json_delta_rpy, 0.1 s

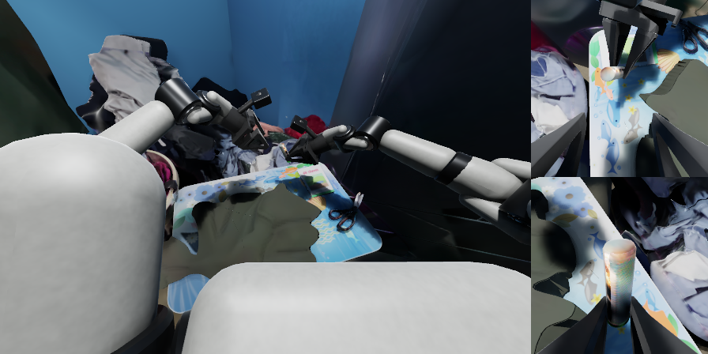R 534 -25 131, 20 75 -63, 97 -24 2, 18. L 512 63 216, 19 -70 -69, -98 -19 -7, 55. Base. Camera 63 59 539, 68 -1 -73, 0 -100 1

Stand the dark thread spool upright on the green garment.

{"right": {"position": {"x": -2.3, "y": -0.4, "z": 1.7}, "rotation": {"roll": 5.3, "pitch": -1.3, "yaw": -0.3}, "grip": 0.07}, "left": {"position": {"x": -1.3, "y": -9.3, "z": 0.3}, "rotation": {"roll": -0.1, "pitch": 0.8, "yaw": 0.3}}}
